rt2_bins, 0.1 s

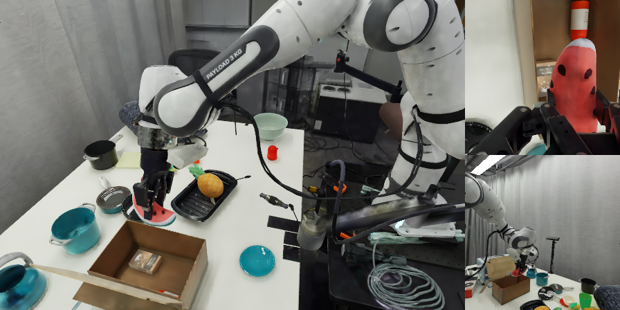R 655 293 187, 2 38 -92, 7 92 38, 43. Camera 352 686 686, 20 -79 -58, -97 -25 0

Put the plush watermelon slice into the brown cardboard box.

0 131 139 126 130 127 130 246
